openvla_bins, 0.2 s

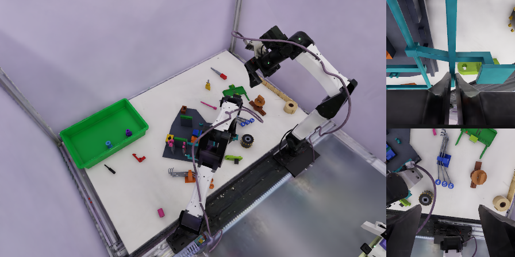R 281 -215 1044, -35 18 92, 73 -56 39, 87. L 150 71 1141, 0 57 82, 98 15 -11, 8. Camera 1055, 0 -55 -83

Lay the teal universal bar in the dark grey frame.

128 128 128 128 128 128 255 125 128 129 128 128 128 0
